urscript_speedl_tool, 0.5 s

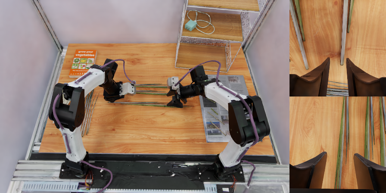R 102 870 489, -86 50 4, 0 -8 100, 46. L -182 925 530, 25 97 4, -2 5 -100, 23. Camera 960, -2 86 50, 100 2 0

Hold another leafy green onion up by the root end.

speedl(in_tool([0.000, 0.000, 0.001, 0.00, 0.00, -0.01]), a=5) # right
rq_move(116) # right
speedl(in_tool([-0.006, 0.002, 0.008, -0.02, -0.02, 0.01]), a=5) # left
rq_move(183) # left
